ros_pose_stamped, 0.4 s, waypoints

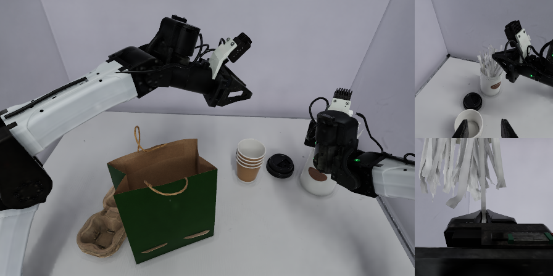R 395 -311 266, 90 -40 -16, 39 92 -6, 4. L 367 -68 372, 26 -90 -36, -96 -28 0, 31. Camera -149 14 676, 75 -1 -66, 2 -100 3
right_pose: {position: {x: 0.3952, y: -0.3109, z: 0.2657}, orientation: {x: 0.133, y: 0.751, z: -0.152, w: 0.628}}
right_gripper: {position: 0.0043}
left_pose: {position: {x: 0.3668, y: -0.0679, z: 0.3721}, orientation: {x: 0.660, y: -0.496, z: 0.450, w: 0.341}}
left_gripper: {position: 0.0315}

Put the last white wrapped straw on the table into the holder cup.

right_pose: {position: {x: 0.3921, y: -0.3090, z: 0.2345}, orientation: {x: 0.137, y: 0.758, z: -0.172, w: 0.614}}
right_gripper: {position: 0.0029}
left_pose: {position: {x: 0.3670, y: -0.0679, z: 0.3721}, orientation: {x: 0.660, y: -0.496, z: 0.450, w: 0.341}}
left_gripper: {position: 0.0318}
